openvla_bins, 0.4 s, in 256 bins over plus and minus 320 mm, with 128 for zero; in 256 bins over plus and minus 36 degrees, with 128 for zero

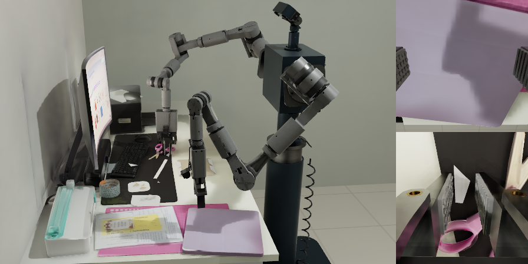R -142 89 2167, -1 94 34, -100 -3 5, 20. L 5 221 1516, 4 94 35, -12 -34 93, 81. Camera 851, 0 -94 -34

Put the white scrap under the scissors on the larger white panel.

128 129 129 128 130 129 68 128 128 128 128 128 128 255
